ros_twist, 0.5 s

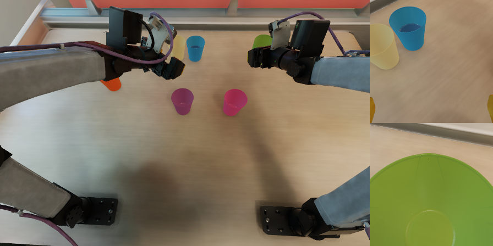R 534 -247 126, 82 22 -52, 27 -96 2, 69. L 463 74 159, 61 -53 -58, -65 -76 0, 92. Camera 53 -2 549, 41 4 -91, 4 -100 -2

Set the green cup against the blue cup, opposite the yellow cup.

right_twist: {linear: {x: 0.133, y: 0.173, z: -0.035}, angular: {x: 0.00, y: 0.01, z: 0.56}}
right_gripper: {position: 0.065}
left_twist: {linear: {x: -0.198, y: -0.021, z: -0.088}, angular: {x: 0.00, y: 0.00, z: 0.03}}
left_gripper: {position: 0.093}
